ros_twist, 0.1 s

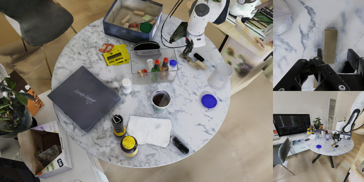R 445 -14 39, -1 1 -100, -97 -24 1, 53. Camera 1200 360 1094, -30 -33 -89, -74 67 0

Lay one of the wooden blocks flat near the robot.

twist: {linear: {x: 0.000, y: 0.000, z: 0.000}, angular: {x: 0.00, y: 0.00, z: 0.00}}
gripper: {position: 0.052}
